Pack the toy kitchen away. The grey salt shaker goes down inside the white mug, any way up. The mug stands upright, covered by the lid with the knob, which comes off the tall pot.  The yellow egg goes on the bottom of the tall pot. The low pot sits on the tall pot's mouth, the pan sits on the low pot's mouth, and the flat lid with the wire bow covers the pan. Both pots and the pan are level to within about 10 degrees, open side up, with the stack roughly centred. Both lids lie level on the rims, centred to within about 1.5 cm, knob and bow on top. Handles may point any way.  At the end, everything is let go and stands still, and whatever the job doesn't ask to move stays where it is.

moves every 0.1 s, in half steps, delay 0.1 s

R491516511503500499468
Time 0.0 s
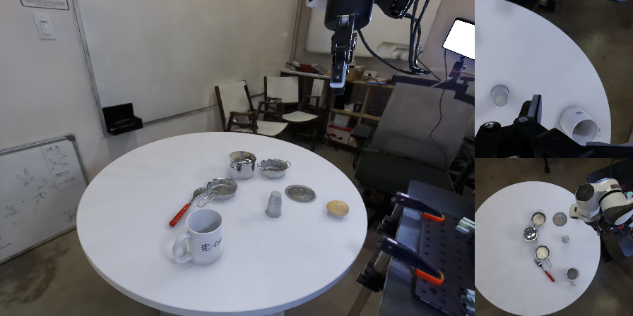C528 R545526359497595467459469414088e639423314

R484534521504498500468
R474570538512498500470
R470600549514496499480
R466636564520492497488
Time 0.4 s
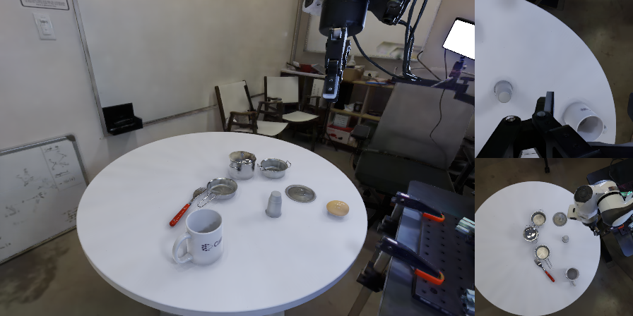C528 R543531362496595470458471414063e635422317

R464658571523490497500
R461674577525490496500
R459682580527490497500
R458680577527488497500
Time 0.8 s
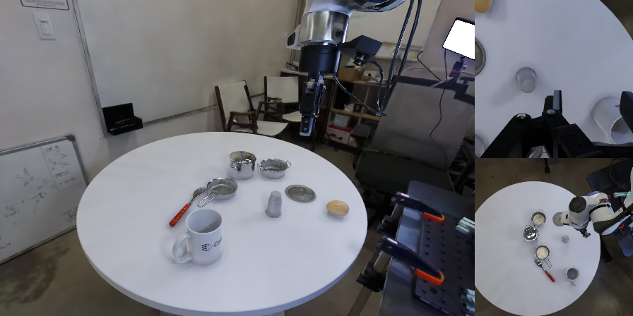C528 R538552372497598481459481411055e621423325

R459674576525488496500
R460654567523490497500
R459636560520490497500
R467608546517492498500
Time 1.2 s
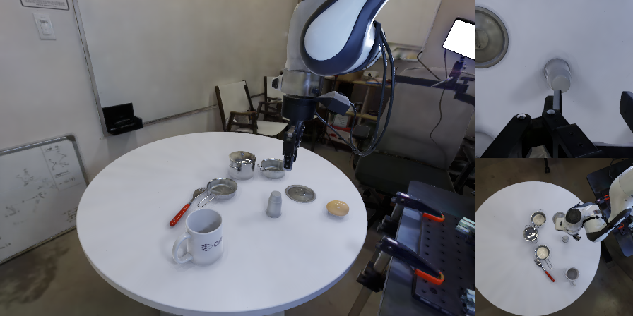C528 R535577381499600493463493408055e601429336

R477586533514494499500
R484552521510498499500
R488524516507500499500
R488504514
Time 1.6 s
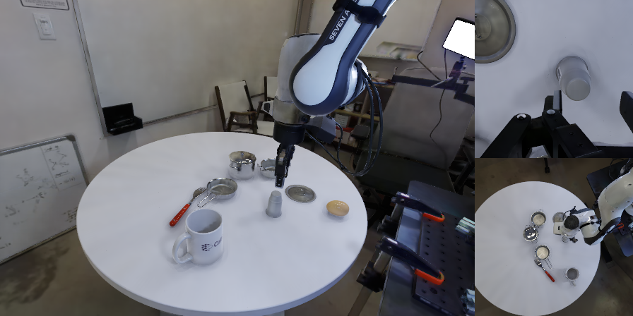C528 R533590384500600497466498406055e590436342

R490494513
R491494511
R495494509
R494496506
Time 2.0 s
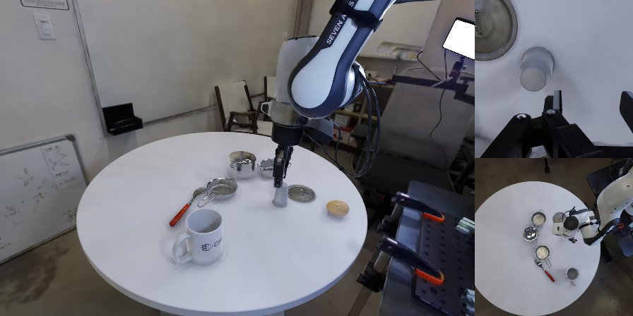C528 R532591385500600498466499406055e589437342

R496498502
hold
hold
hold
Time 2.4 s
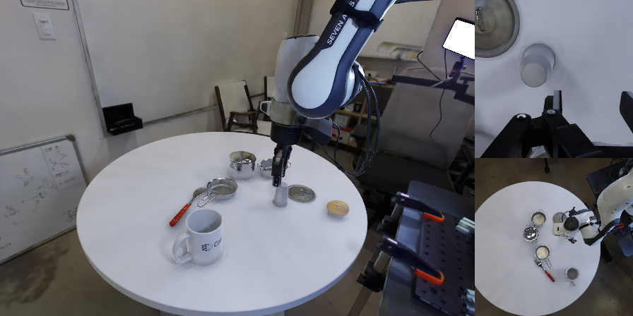C528 R531591386500600500465500406055e589437342

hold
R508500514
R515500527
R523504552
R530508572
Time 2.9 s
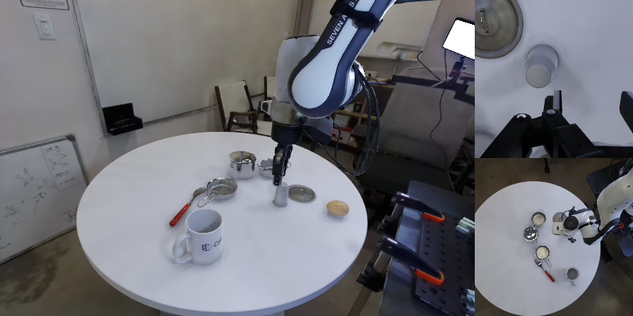C528 R532590387500600500465500406055e589437342

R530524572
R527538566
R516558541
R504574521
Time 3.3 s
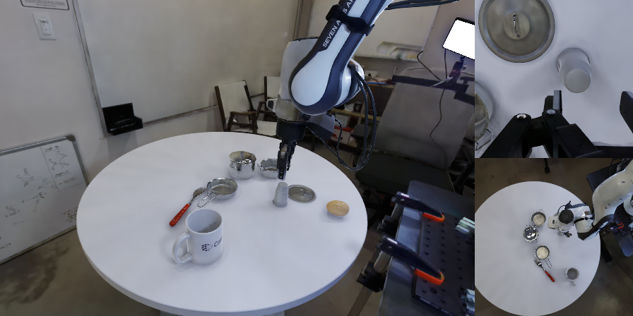C528 R537592397500600501463501407055e589439346

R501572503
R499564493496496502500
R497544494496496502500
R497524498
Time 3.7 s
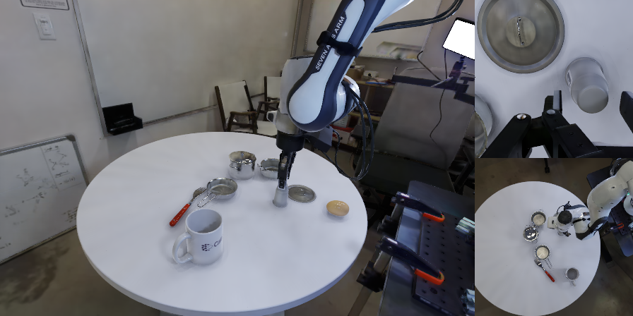C528 R538601398502600502464502407055e584444350

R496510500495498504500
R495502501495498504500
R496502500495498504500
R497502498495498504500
